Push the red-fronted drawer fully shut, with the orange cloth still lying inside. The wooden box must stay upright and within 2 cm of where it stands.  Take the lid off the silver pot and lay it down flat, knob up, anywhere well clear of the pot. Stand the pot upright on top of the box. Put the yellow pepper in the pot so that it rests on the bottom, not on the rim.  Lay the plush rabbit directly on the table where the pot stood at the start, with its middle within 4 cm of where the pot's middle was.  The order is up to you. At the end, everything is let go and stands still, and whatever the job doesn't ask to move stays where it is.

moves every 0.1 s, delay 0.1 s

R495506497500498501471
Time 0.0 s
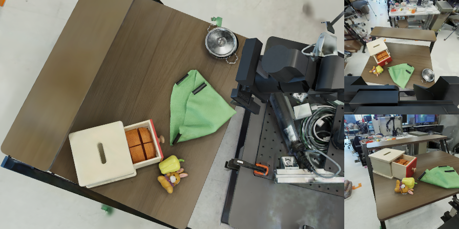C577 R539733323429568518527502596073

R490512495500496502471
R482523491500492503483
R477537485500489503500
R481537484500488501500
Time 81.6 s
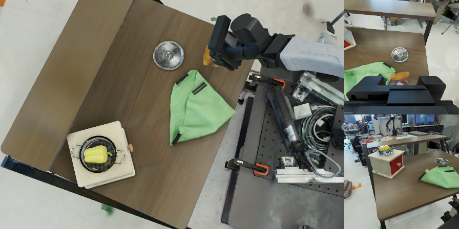C577 R534781361435572523531498595028

R513511542501508499500
R511515536500506499500
R508516527500504498500
R507516520499503498500
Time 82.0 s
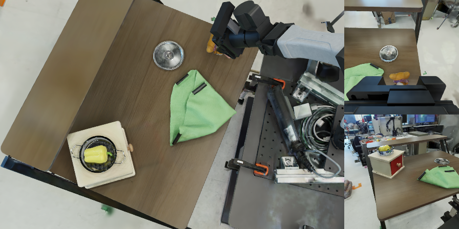C577 R538787372438574527540500592028

R505513515500502498500
R503511513500501499500
R504509512500501499500
R504506512
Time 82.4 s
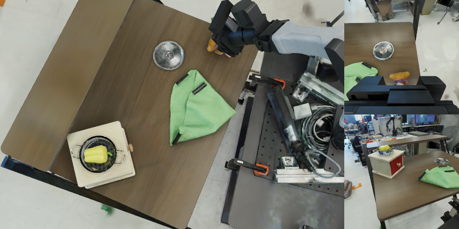C577 R539793375441577526542501591028

R504504511501501500500
R503504510501500500500
R503504510501500499500
R503505510
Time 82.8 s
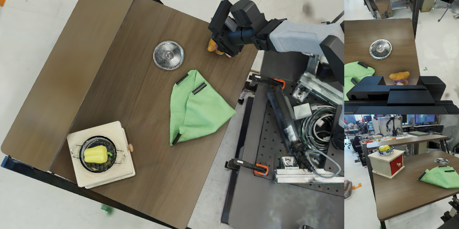C577 R539796376443578525543502590028

R504505509501501499500
R504503508
R504500508
R504498508
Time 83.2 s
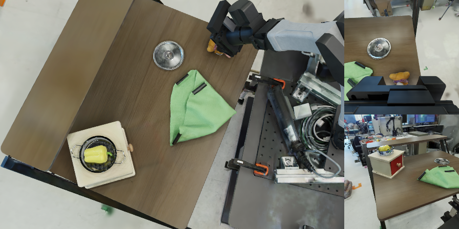C577 R539798377443579525543502590028

R504498508
R504498508
R504498508
R504498507
R502498505
R501498502
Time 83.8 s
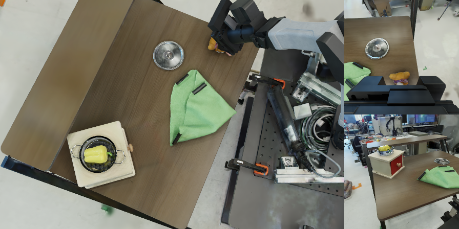C577 R540798378444579526544502590028

R500499501
hold
R500499501500500500540
R500499501500500500540
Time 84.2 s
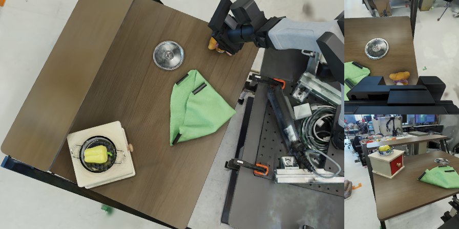C577 R540797378444578526543501590033

R500499500500500500535
R500499500500500500514
hold
hold
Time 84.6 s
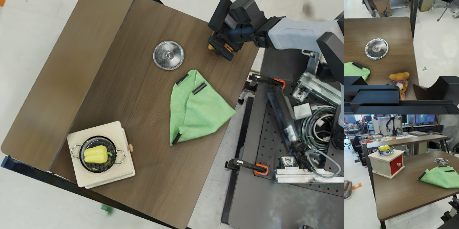C577 R540797379443578526543501590072

hold
R502491499501500502500
R504482498503500503500
R511466495504500504500
R517451491505500505500
R522445488505499505500
R525450484502499503500
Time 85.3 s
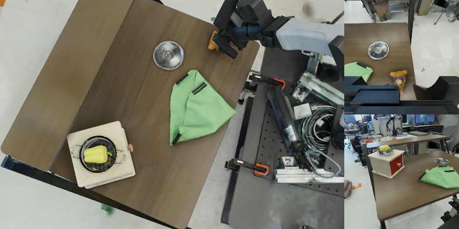C577 R542788379441575531544498590072

R525468480
R524485476495498497500
R519500476493498496500
R515507478493498496500
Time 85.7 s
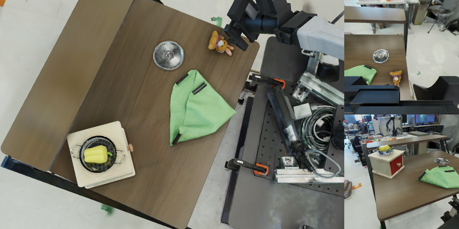C577 R547774379438570535545495589072

R511507481494498497500
R509505484495498498500
R508504485495498498500
R508503485496498498500
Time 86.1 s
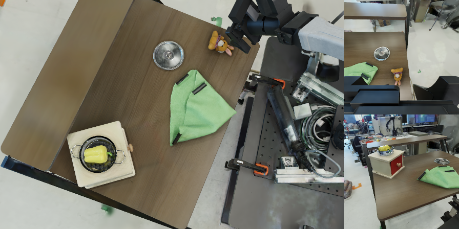C577 R548775377439572533544496590072

R507502487496499499500
R504500492
R501499497
hold
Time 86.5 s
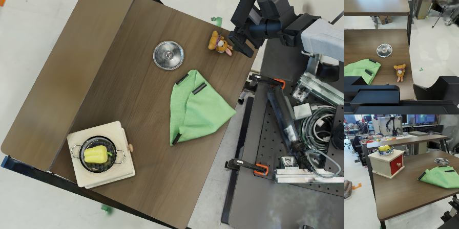C577 R550776374440574530543499590072

hold
hold
hold
hold
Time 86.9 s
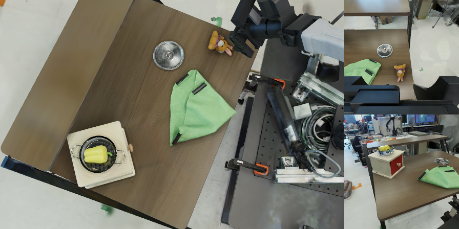C577 R550776374440574530543499590072

hold
hold
hold
hold
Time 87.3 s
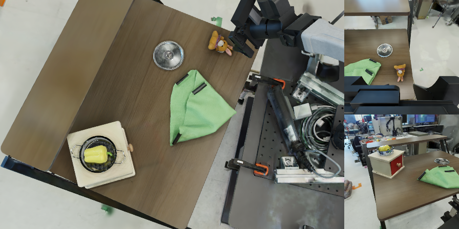C577 R550776374440574529543499590072

hold
hold
hold
hold
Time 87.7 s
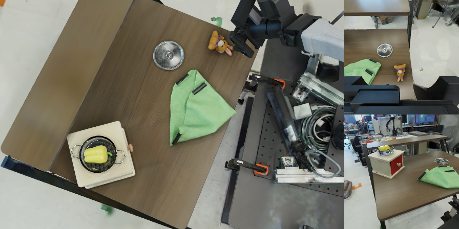C577 R550776374440574529543499590072

done
